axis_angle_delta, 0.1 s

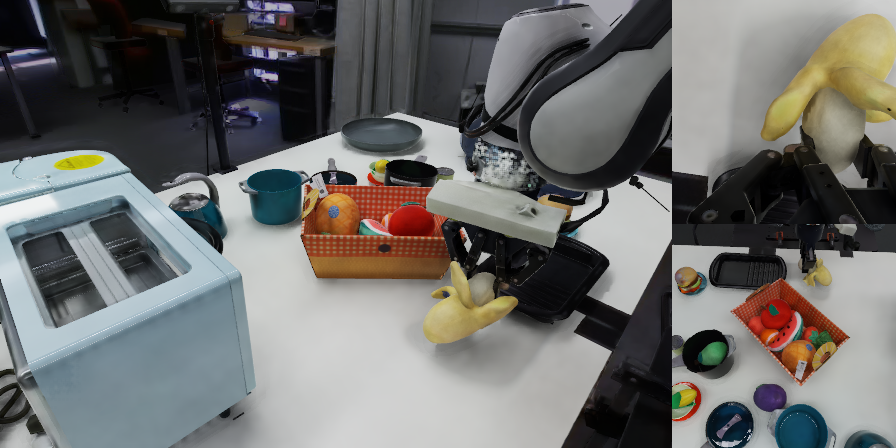R 403 -21 79, -1 0 -100, 99 13 -1, 32. Camera 242 447 454, 59 -62 -52, -73 -69 0

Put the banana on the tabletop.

position: 0.0 0.1 -0.7; rotation: 0.78 -0.60 -0.19 0.5; gripper: 0.0
